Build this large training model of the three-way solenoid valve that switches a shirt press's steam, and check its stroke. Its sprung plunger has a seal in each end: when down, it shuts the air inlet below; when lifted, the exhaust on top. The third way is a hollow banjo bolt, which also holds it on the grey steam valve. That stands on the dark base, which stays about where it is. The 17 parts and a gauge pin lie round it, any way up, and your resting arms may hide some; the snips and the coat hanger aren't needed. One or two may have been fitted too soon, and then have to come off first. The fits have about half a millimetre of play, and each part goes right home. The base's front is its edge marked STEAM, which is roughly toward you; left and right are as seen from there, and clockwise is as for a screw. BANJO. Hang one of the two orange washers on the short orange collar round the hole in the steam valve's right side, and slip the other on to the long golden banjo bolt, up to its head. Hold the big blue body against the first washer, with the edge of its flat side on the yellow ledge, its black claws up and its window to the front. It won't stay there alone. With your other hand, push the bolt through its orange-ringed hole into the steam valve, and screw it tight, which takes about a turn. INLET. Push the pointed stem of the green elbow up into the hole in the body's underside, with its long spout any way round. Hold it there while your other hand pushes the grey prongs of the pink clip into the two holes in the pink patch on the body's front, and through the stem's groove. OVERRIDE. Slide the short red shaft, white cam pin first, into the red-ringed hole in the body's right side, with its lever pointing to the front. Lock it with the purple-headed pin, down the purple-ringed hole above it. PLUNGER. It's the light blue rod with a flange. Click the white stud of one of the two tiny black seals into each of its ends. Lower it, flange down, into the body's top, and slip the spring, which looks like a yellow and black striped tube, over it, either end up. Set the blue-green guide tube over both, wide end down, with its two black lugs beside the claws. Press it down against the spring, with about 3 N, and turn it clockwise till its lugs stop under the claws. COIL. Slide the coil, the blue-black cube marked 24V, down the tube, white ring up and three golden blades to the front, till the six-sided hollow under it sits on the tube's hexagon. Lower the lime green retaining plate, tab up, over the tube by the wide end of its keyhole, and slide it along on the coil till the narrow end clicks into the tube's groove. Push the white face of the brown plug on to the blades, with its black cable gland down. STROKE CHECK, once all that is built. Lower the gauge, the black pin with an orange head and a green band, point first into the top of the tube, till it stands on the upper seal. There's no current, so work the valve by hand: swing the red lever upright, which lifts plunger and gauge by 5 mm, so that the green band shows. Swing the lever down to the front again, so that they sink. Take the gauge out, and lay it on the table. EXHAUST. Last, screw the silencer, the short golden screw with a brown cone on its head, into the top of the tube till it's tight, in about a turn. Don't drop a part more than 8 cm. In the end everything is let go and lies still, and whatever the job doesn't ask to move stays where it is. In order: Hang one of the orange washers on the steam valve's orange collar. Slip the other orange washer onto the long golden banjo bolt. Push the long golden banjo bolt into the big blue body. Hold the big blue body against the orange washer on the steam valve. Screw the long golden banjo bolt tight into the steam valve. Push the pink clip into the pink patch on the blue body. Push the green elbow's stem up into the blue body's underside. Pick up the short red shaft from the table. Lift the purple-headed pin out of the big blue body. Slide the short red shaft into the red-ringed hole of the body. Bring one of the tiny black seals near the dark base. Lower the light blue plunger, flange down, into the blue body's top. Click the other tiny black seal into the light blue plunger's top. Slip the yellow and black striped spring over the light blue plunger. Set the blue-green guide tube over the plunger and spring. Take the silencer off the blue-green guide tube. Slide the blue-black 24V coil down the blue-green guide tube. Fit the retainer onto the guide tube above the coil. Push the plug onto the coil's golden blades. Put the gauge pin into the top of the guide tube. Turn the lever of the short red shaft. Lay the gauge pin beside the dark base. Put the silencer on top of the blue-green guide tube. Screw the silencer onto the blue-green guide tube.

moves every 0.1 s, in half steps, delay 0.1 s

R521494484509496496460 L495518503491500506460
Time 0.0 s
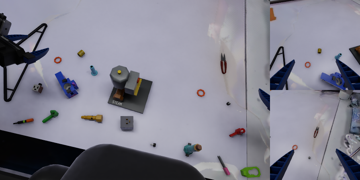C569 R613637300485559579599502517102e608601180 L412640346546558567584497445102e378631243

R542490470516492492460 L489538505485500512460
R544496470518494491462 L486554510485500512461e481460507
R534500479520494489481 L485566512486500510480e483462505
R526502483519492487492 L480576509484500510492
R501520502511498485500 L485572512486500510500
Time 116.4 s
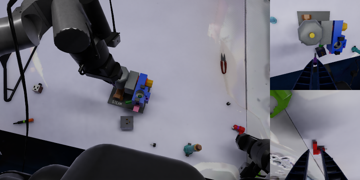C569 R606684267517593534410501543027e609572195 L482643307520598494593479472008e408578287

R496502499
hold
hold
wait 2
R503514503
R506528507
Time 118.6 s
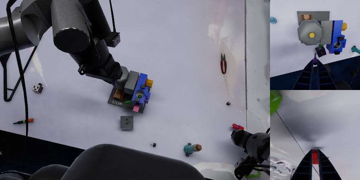C569 R598682271512596526410499544012e610575201 L482643307521598494593478471008e408578287

R428460533497496505490
R436466525499496502490
R434468525499496502490
R434472524497496503490
R432472524
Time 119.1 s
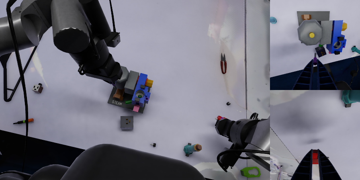C569 R581674276508597522409498542012e610578211 L482643307521598494593478471008e408578287

R433472522501496502490
R431474520499496502490e494526555
R433476522499496502490e490526558
R429480521499496502490
R431478522498496501490
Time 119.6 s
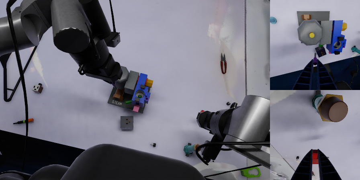C569 R564669280506598519408498540012e607582225 L482643307521598494593478471008e408578287

R431476522
R431478522501496502490
R429480521500494500490
R431480522500494500490e457480563
R431482522e452470560
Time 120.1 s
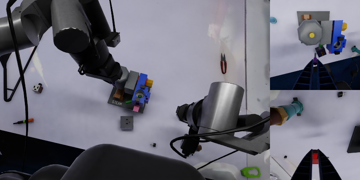C569 R546664284504598517407498536012e599584241 L482643307521598494593478471008e408578287

R436482523499494498490
R439484518499494498490
R460490515
R468492511500496500490e468470521
R468494511e466462519
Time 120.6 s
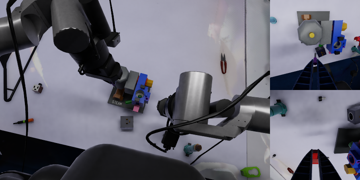C569 R533662287504599516406499533012e589580252 L482643307521598494593478471008e408578287

R471492516503496497490
R476496510
R479496508
R484496508e477468506
R486496508500498500490e476462502
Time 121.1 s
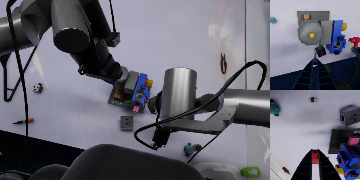C569 R526661288504599516405499531012e583575256 L482643307521598494593478471008e408578287

R492496510
R489496507
R487498505
R489498505e482478503
R495496503e487478499
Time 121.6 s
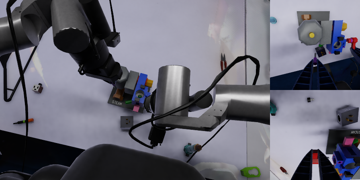C569 R524661289504599516405499530012e579571257 L482643307521598494593478471008e408578287

R502496506
hold
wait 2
R496500501511498495490
R492502500523496492490
R490504492524492490490
